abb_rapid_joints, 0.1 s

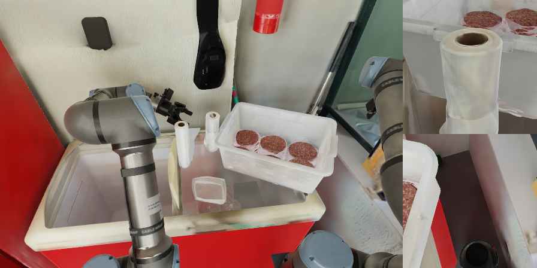R joints -120 -76 -101 -76 94 -13, 345 -632 372, 29 -9 -95, -29 -96 0, 88. L joints -83 -131 -70 -107 33 132, 669 16 170, -23 -88 -42, -97 26 0, 88. Camera -204 62 856, 74 -8 -67, -11 -99 0
T_ROB_R: MoveAbsJ [-120.0,-75.8,-100.9,-75.9,93.9,-12.7], vmax, fine, tool0;
T_ROB_R: g_MoveTo 87.6;
T_ROB_L: MoveAbsJ [-83.4,-130.7,-70.4,-106.8,32.6,132.3], vmax, fine, tool0;
T_ROB_L: g_MoveTo 87.6;

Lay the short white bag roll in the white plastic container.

T_ROB_L: MoveAbsJ [-83.8,-130.9,-70.8,-105.8,32.3,131.7], vmax, fine, tool0;
